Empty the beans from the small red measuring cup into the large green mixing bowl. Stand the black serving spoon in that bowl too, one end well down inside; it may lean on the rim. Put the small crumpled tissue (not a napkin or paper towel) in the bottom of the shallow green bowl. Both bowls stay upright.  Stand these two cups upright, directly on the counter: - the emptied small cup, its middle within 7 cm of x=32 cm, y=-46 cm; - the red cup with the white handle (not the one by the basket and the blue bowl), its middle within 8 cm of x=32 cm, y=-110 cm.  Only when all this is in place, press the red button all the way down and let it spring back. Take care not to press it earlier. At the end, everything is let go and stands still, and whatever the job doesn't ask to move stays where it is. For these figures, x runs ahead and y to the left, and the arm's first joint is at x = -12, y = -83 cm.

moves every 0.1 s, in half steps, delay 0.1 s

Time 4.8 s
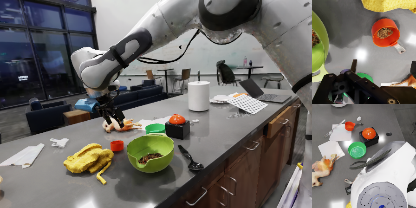C515 R455571420520595524421501562088e550478360

R475496516508508497500
R480496514506508496500
R485494511505506498500
R489494511505504498500
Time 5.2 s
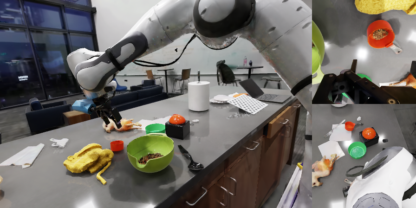C515 R452571421521595525423500564088e547481361

R494492511505504498500
R496492509505504498500
R498490510503502497500
R497492507
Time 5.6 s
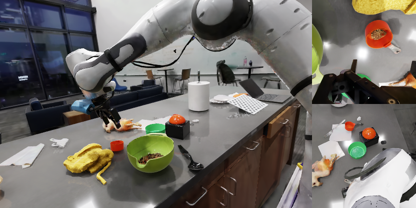C515 R451571422521594525424500565088e546482361

R498496506
hold
hold
hold
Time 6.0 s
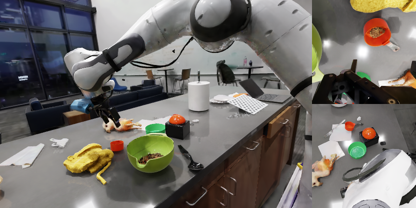C515 R451570422522594526424500565088e545483361

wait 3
R498528493
R496558488
R494570487
R495588492
